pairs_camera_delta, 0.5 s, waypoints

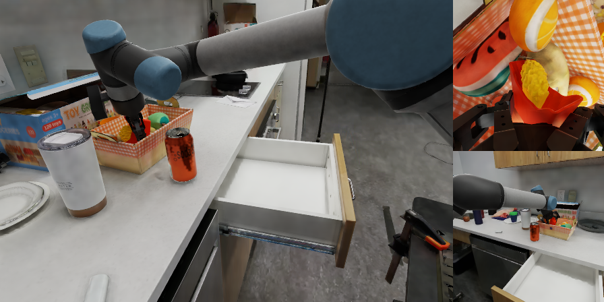R -238 -47 722, -2 59 80, -41 -74 53, 41. Camera 359, -4 -88 -47

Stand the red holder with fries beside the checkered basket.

position x=+1 y=-94 z=-67 rotation rx=-2.2 ry=-1.6 rz=+8.9 grip=-40
